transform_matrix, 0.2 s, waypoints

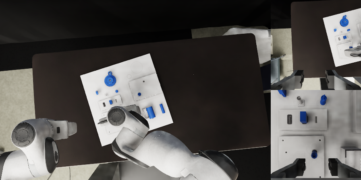R 401 94 57, 0 0 -100, 21 -98 0, 40. L 381 350 291, 1 2 -100, -3 -100 -2, 37. Camera 402 23 1285, 10 -1 -99, -10 -99 0
right matrix: 0.977 0.213 -0.004 0.401 0.213 -0.977 -0.001 0.094 -0.004 0.000 -1.000 0.057; gripper: 0.040
left matrix: 0.999 -0.030 0.010 0.381 -0.030 -0.999 0.016 0.350 0.010 -0.017 -1.000 0.291; gripper: 0.037

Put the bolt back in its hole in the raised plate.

right matrix: 0.977 0.214 -0.008 0.406 0.214 -0.977 0.000 0.100 -0.007 -0.001 -1.000 0.036; gripper: 0.042
left matrix: 0.999 -0.030 0.011 0.381 -0.030 -0.999 0.016 0.350 0.010 -0.017 -1.000 0.292; gripper: 0.036
